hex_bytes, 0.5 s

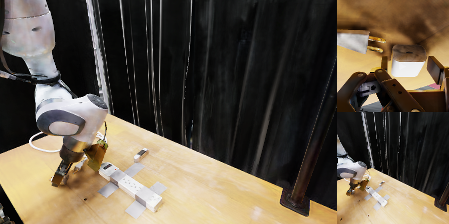R -387 491 492, -52 85 -3, 7 1 -100, 59. Camera 510, 0 42 91, 100 -1 0

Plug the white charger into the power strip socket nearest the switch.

8017FE7FC7FF7F9804F85
